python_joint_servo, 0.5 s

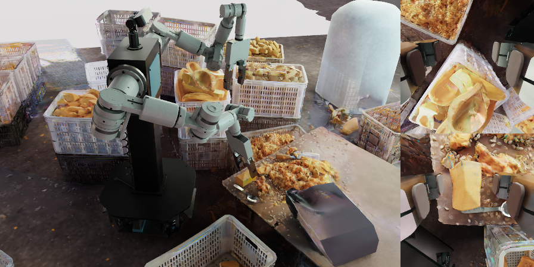R joints -22 102 4 -46 60 65 20, 558 35 391, 26 16 -95, 62 -78 4, 101. L joints -150 -79 116 -106 -63 149 -19, 456 417 723, -4 2 -100, -71 -71 2, 102. Camera 456 -1499 1675, -9 82 -56, 99 10 0
right.servo_j([-0.384, 1.773, 0.065, -0.809, 1.055, 1.143, 0.353])
right.gripper.move(0.101)
left.servo_j([-2.614, -1.371, 2.025, -1.846, -1.107, 2.606, -0.334])
left.gripper.move(0.102)

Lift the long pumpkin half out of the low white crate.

right.servo_j([-0.091, 1.327, -0.135, -1.155, 1.357, 1.211, 0.105])
